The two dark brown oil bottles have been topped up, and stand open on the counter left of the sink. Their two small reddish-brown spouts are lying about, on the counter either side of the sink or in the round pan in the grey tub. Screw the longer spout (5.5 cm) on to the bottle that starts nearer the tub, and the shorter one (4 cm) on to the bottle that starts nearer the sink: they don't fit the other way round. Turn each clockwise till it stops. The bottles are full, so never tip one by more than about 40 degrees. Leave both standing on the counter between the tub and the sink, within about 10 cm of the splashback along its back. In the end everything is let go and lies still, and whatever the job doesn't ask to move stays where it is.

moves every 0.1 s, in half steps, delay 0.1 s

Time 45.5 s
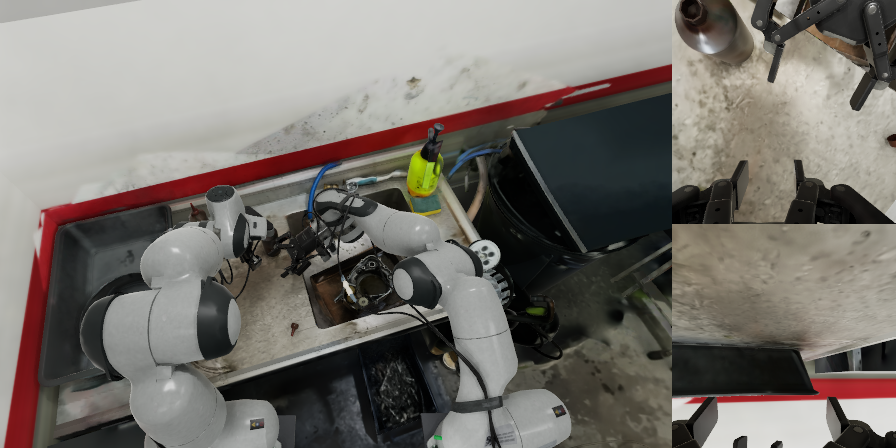C556 R446789397421537452552500414090e558699347 L431778393501600499577498436043e437643296

L555516424504478503500
L556518420504474503500
L563522413504470503500
L551518426504478503500
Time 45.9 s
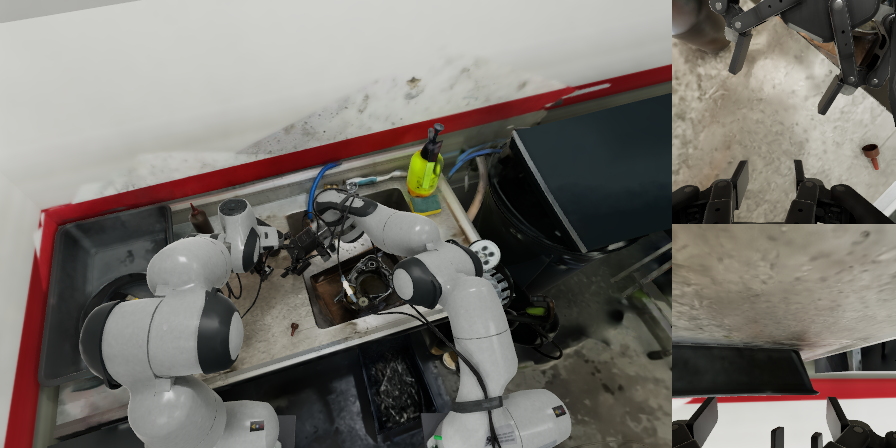C556 R446789397421537452552500414090e558699347 L439781385501600498584498446043e439641292

L553518424504478503500
L554520422504476501500
L561526415504472501500
L549520427504478501500
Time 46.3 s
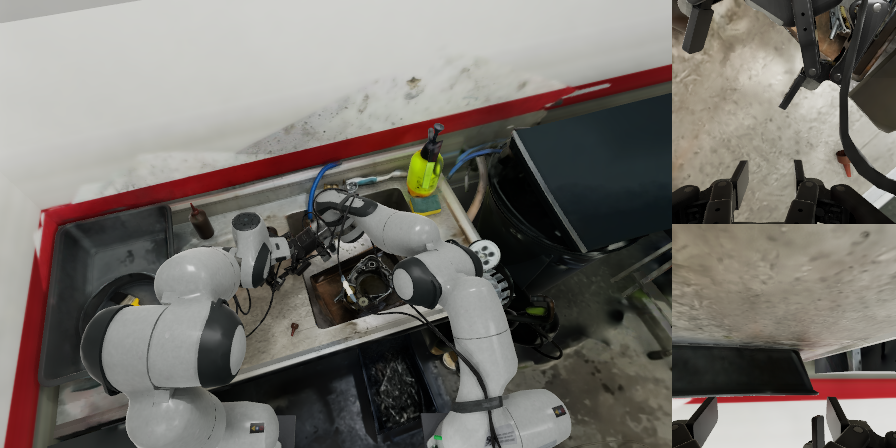C556 R446789397421537452552500414090e558699347 L447785377501600498589499455043e441641289

L547524427504476503500
L549526425504474503500
L551530424504472503500
L544526430504478503500
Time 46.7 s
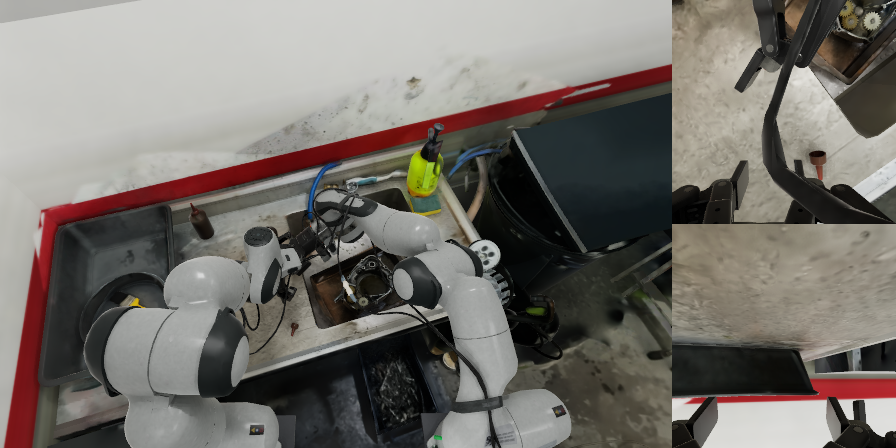C556 R446789397421537452552500414090e558699347 L455789369501600499594499466043e443640287

L535528437504484501500
L527528448504488501500
L520528453502490500500
L520528457502492502500
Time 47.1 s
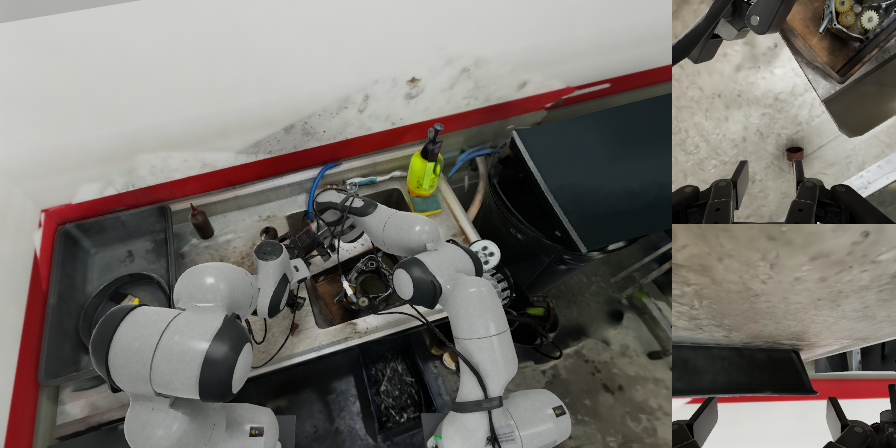C556 R446789397421537452552500414090e558699347 L460793363501600499596499473043e444640287

L519528463502492502500
L518528467502494502500
L515526470
L513526470
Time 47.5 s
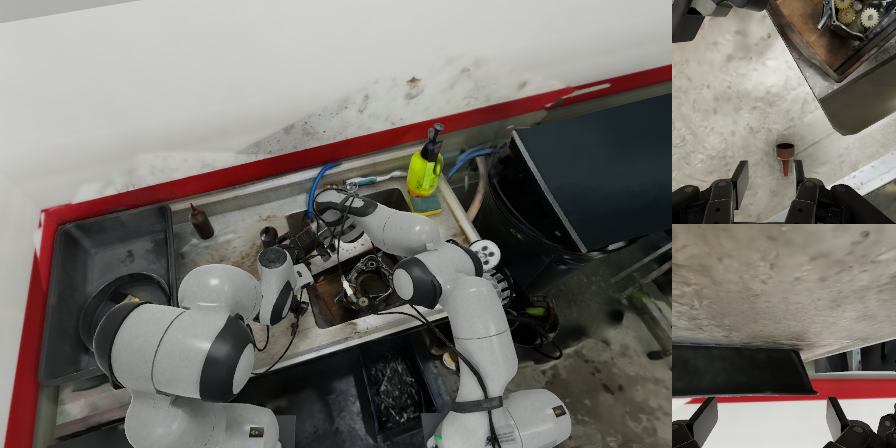C556 R446789397421537452552500414090e558699347 L463796360501600499597499476043e445640288

L511526471502496502500
L511524469
L507520473
L504516474
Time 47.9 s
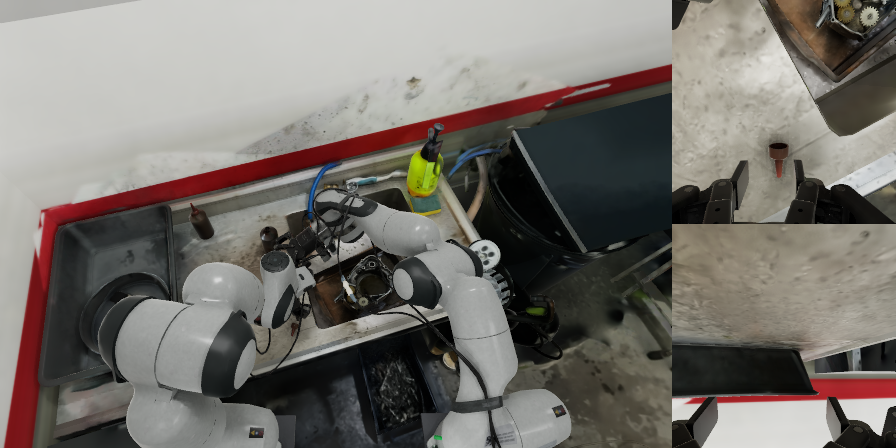C556 R446789397421537452552500414090e558699347 L464798359501600499598499478043e445641290

L502512478
L501510480
L501510480
L501510480
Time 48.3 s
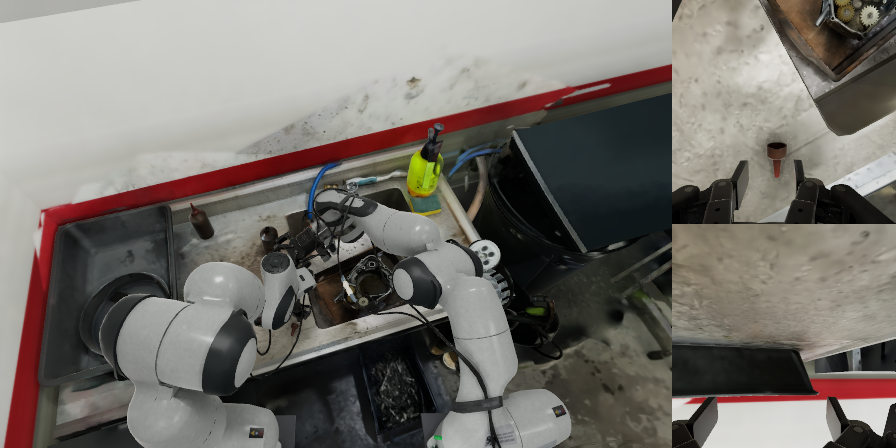C556 R446789397421537452552500414090e558699347 L465799358501600499598499478043e445641290

L501508482
L500506486
L499502494
hold
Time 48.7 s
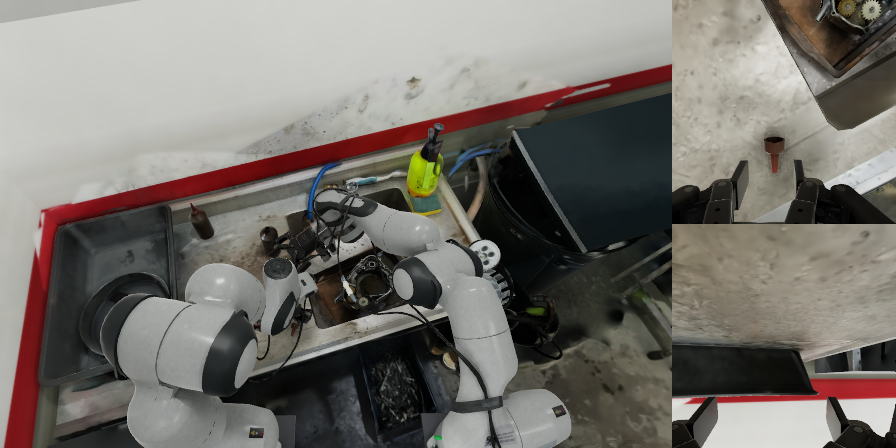C556 R446789397421537452552500414090e558699347 L465800356500600500598500478043e445641290

hold
L500496502
L500496502
L500496502
L500496502
L500498502
L500498502
L500498502
L500498502
L499518504
L499540504
L497540504
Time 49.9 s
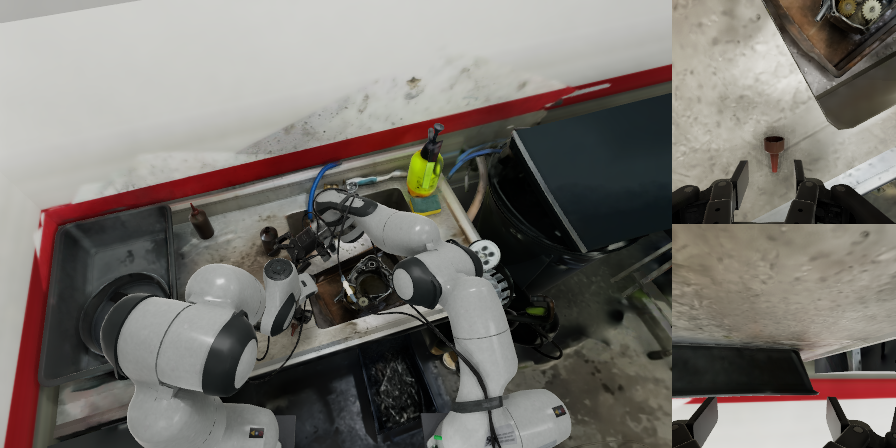C556 R446789397421537452552500414090e558699347 L465800356499600501598501478043e445641291

L496554499
L496560499
L498560502
L502548502
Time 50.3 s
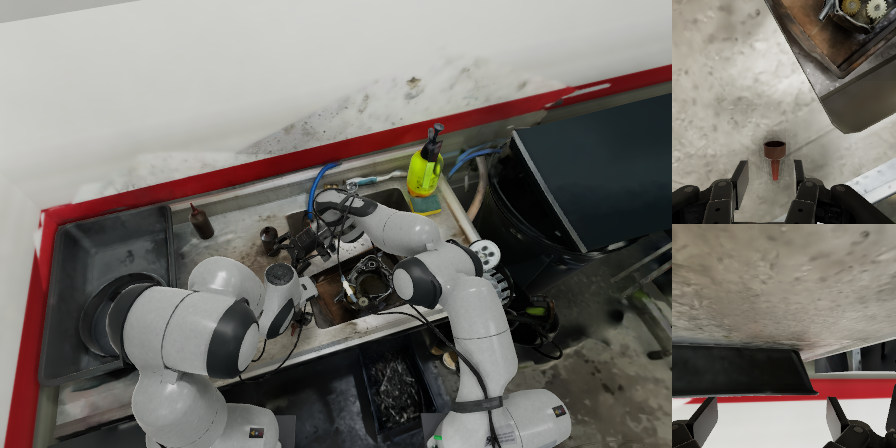C556 R446789397421537452552500414090e558699347 L464805356499600502598501478043e445643297

L503544505
L503538505
L501536504
L501534504
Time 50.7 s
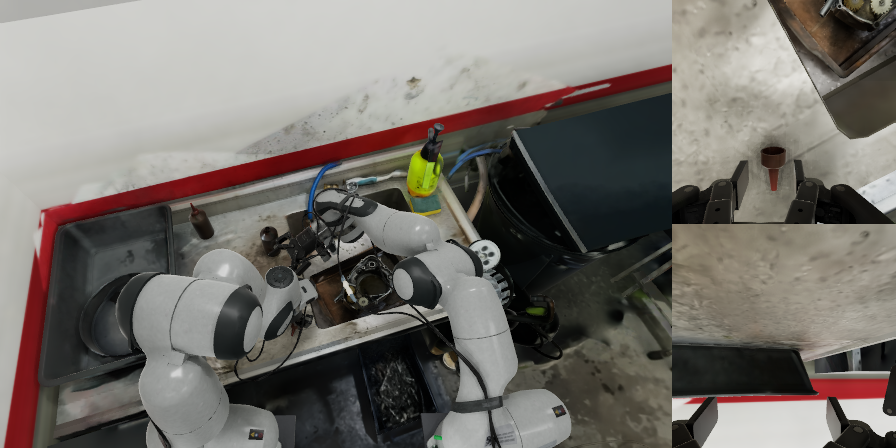C556 R446789397421537452552500414090e558699347 L465810356500600501598501478043e445645303

L500534502
L500536502
L500534502
L500528502
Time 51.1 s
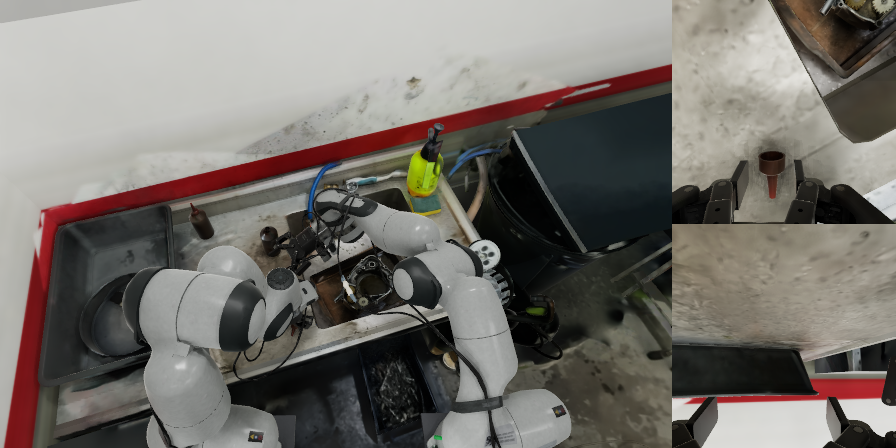C556 R446789397421537452552500414090e558699347 L465812356500600501598500478043e446647306

L500522502
L500518502
L497514504
L498514502
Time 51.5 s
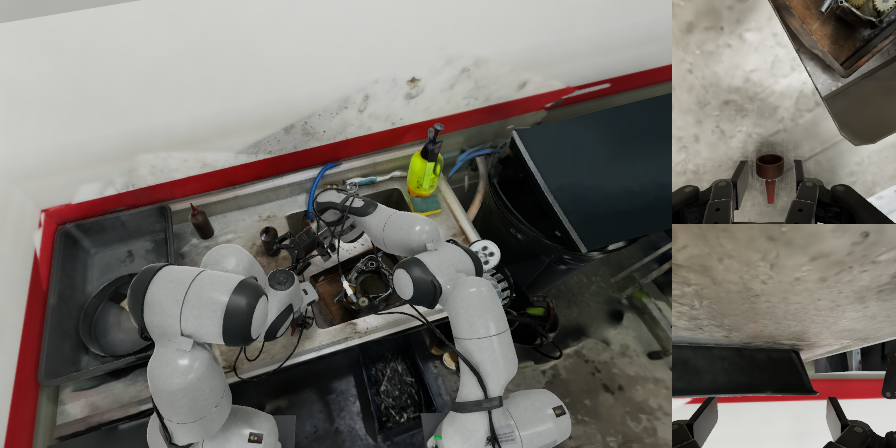C556 R446789397421537452552500414090e558699347 L465814356500600501598500478043e446648308

L498512502
L500510500
L500506500
hold
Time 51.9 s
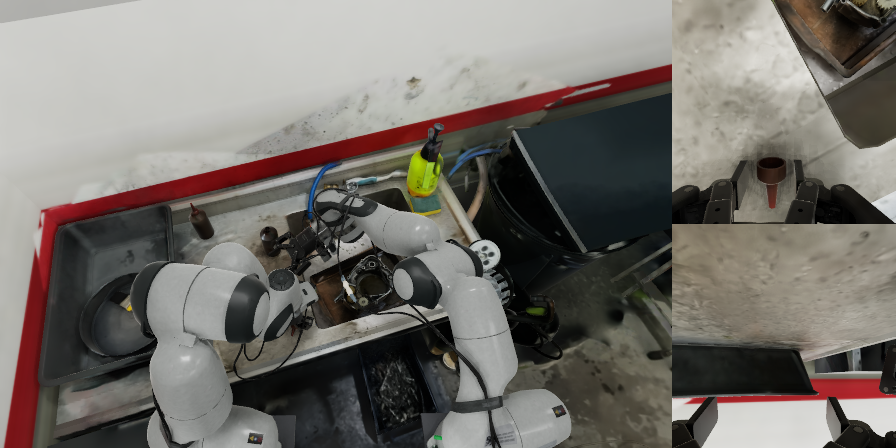C556 R446789397421537452552500414090e558699347 L465815356500600500598500478043e447649310

hold
hold
hold
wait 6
L500496500500500500460
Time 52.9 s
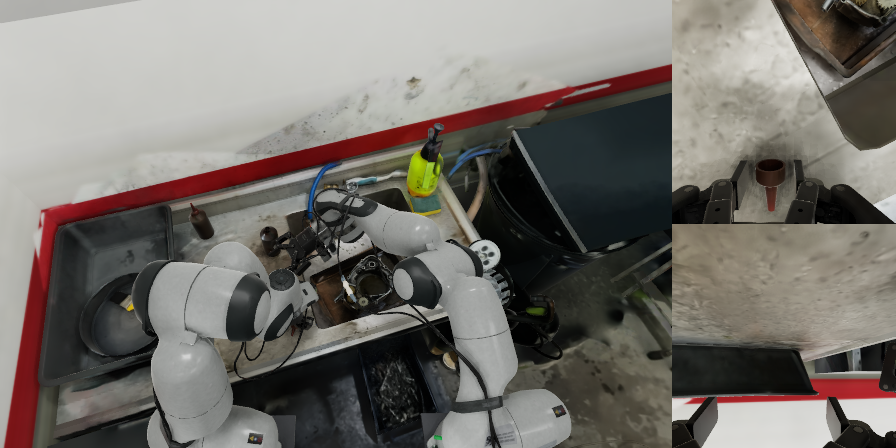C556 R446789397421537452552500414090e558699347 L465816356500600500598500478043e447649310

L500496500500500500460
L498496500500500500460
L498496500500500500472
L498496500500500500475
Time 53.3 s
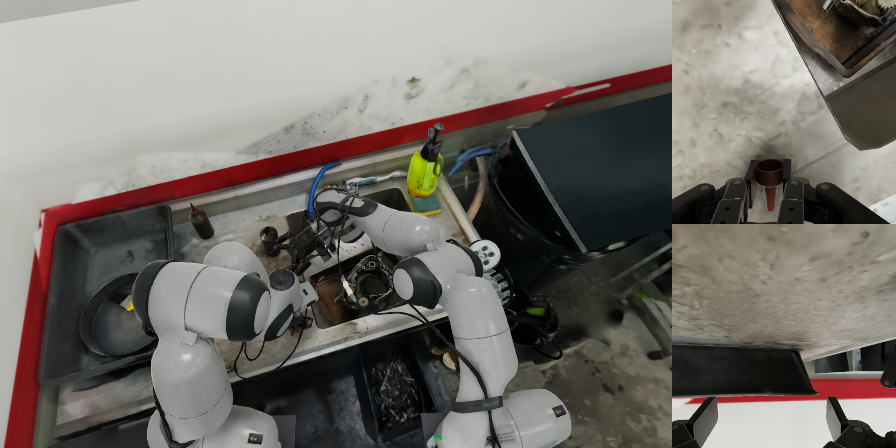C556 R446789397421537452552500414090e558699347 L465816356500600500598500478025e447649310

L498496500500500500475
L498498498500500500475
hold
hold
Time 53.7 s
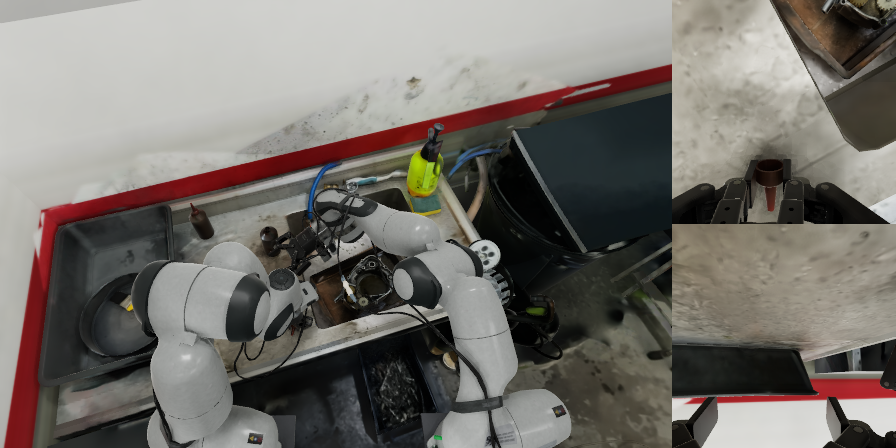C556 R446789397421537452552500414090e558699347 L465816356500600500598500478025e446649310

L499500496
L499500496
L495470503
L494442511
L491414519
L491422517
L488418524502496498490
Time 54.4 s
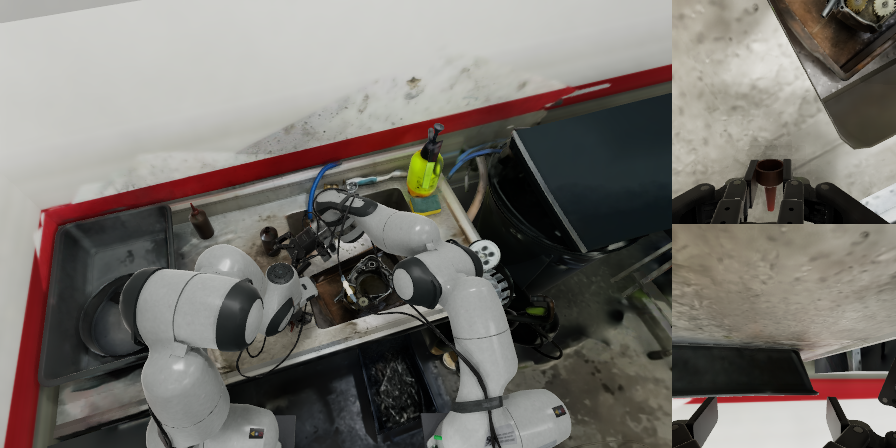C556 R446789397421537452552500414090e558699347 L464809358500600500598500479025e445646304

L489422531505492497490
L491430531505490495490
L493440531510480491490
L497450532515468486490
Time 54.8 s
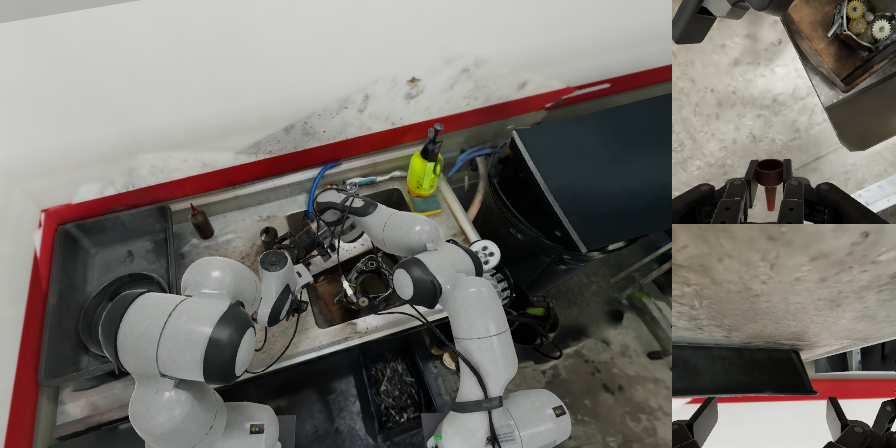C556 R446789397421537452552500414090e558699347 L462798363500600503599500484025e444642292

L497460530517460483490
L497466528519458481490
L497470530521456481490
L497470530521456481490
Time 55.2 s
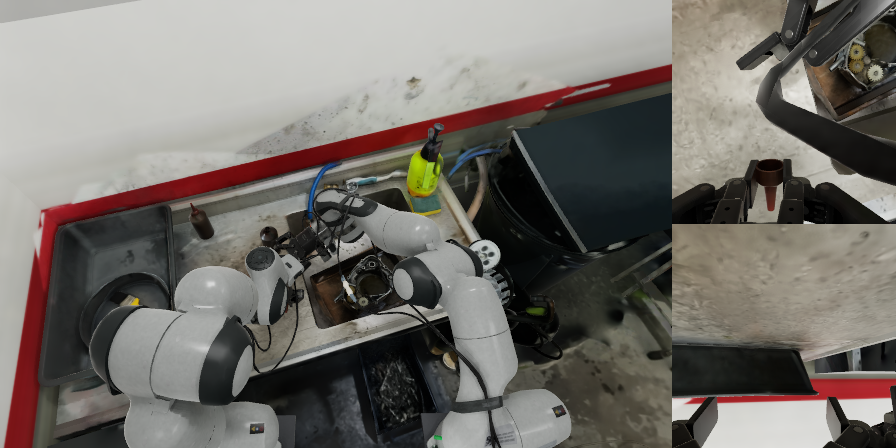C556 R446789397421537452552500414090e558699347 L460792368507599511600493505025e444640286

L499470532520456479490
L501470533520456477490
L498470534518458475490
L498470536518458475490
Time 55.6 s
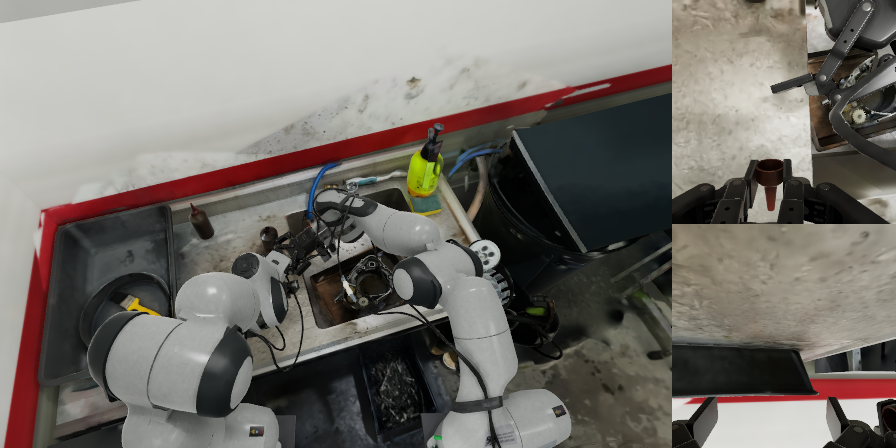C556 R446789397421537452552500414090e558699347 L459787372513596523594480528025e445639283

L497470540517458474490
L498470546517458472490
L500470551515458470490
L498472550515458470490
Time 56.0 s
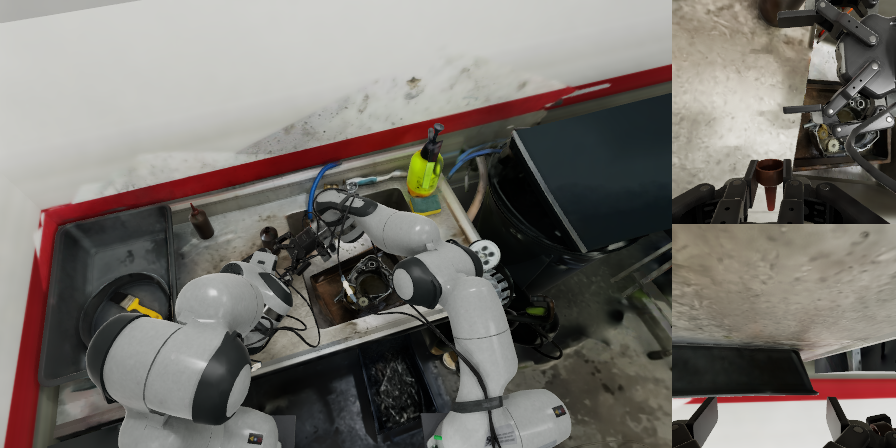C556 R446789397421537452552500414090e558699347 L457783376520592535582465546025e445639282

L497474552514458468490
L500476551512460466490
L499476553510462463490
L495478552510462463490
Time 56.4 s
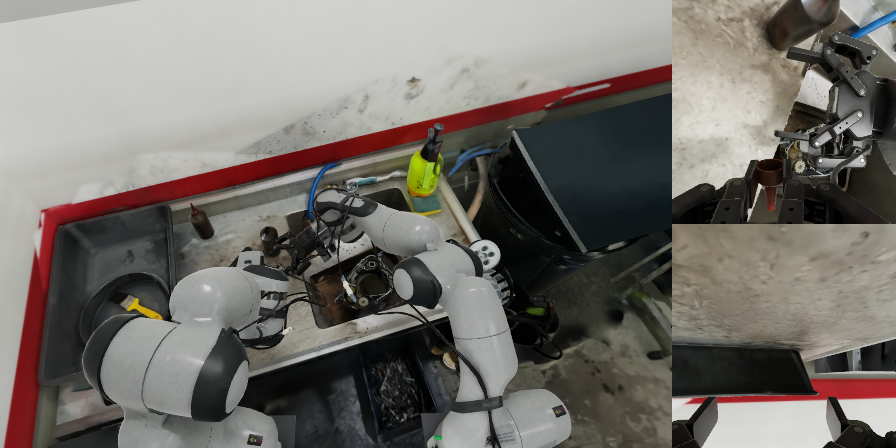C556 R446789397421537452552500414090e558699347 L456779381525585545563450559025e444639282

L491478553510462463490
L489478553511462461490
L487478553511462461490
L485480552511462461490
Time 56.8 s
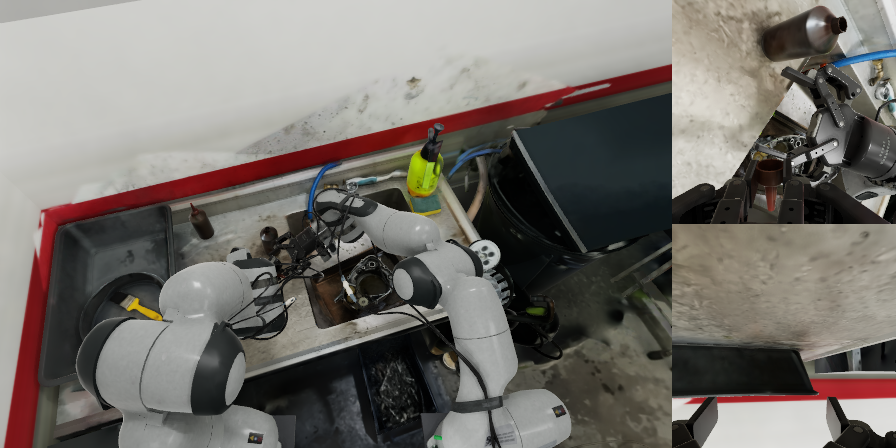C556 R446789397421537452552500414090e558699347 L455776387532578554539437567025e442639282

L485482552509462459490
L485482552509464459490
L483484554507464457490
L483488554503464456490
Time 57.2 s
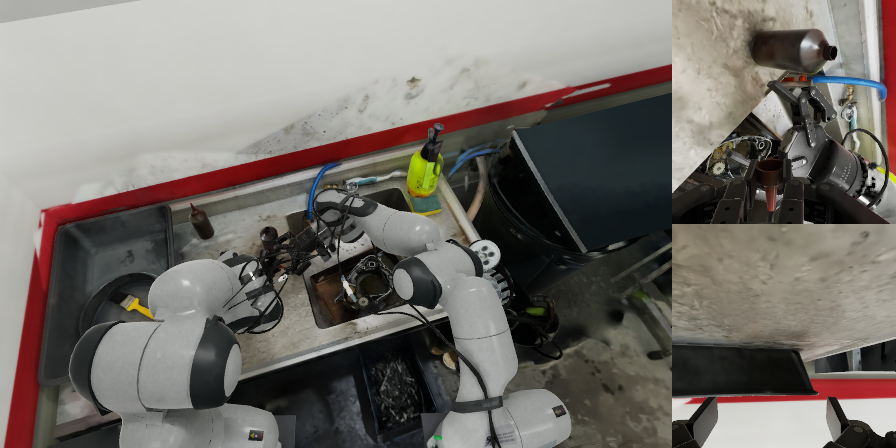C556 R446789397421537452552500414090e558699347 L454772393537567564513428568025e440639283

L483492554502466454490
L483498554500466451490
L483504554500468451490
L481508554498468451490
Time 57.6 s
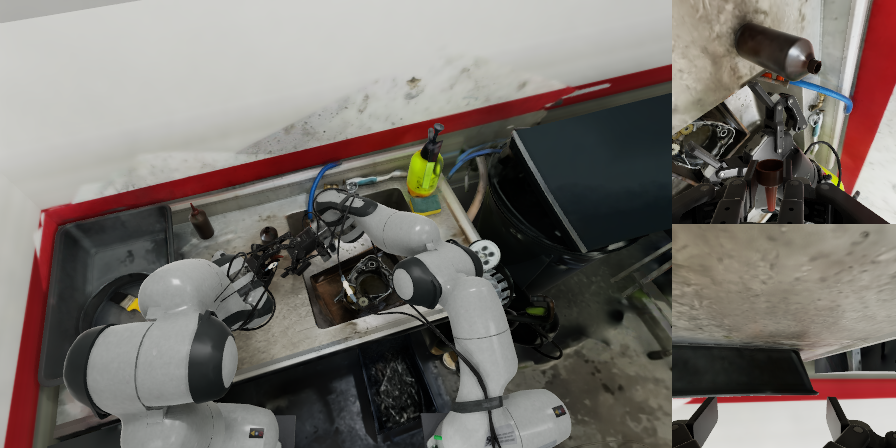C556 R446789397421537452552500414090e558699347 L452767398542556572485426566025e439639283

L478512555498470451490
L478512559496470451490
L476512561497472449490
L475514563497474449490
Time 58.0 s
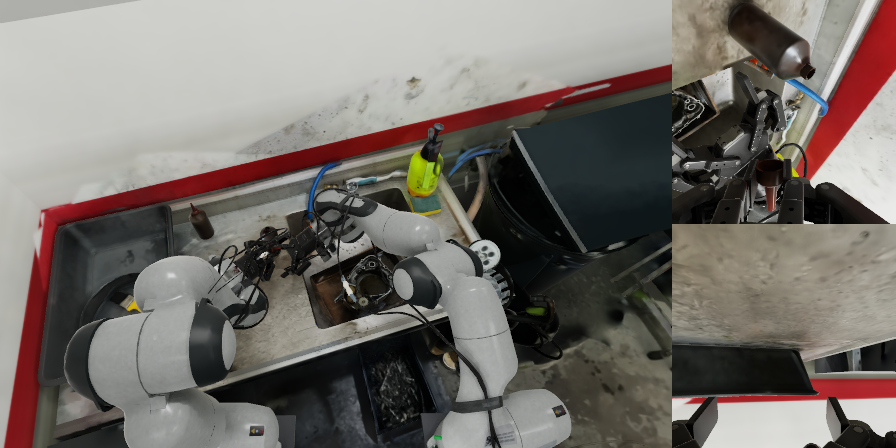C556 R446789397421537452552500414090e558699347 L451764404546544577459433562025e437640288

L473516562497476449490
L471520562497476449490
L471522562495478448490
L471524564495480446490
